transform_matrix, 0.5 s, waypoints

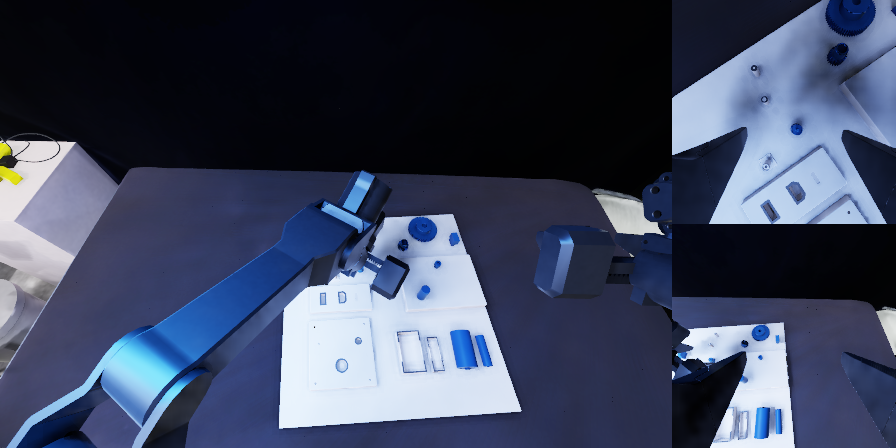R 350 -253 269, 74 0 -67, -1 -100 -1, 86. L 427 -12 60, 36 -22 -91, -53 -85 0, 86. Camera 186 22 548, 55 2 -84, 1 -100 -1
right matrix: 0.670 -0.011 0.742 0.350 -0.017 -1.000 0.001 -0.253 0.742 -0.014 -0.670 0.269; gripper: 0.086
left matrix: 0.771 -0.529 0.355 0.427 -0.482 -0.848 -0.219 -0.012 0.417 -0.003 -0.909 0.060; gripper: 0.086

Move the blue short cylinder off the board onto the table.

left matrix: 0.765 -0.545 0.343 0.425 -0.498 -0.838 -0.222 -0.020 0.409 -0.001 -0.913 0.051; gripper: 0.084
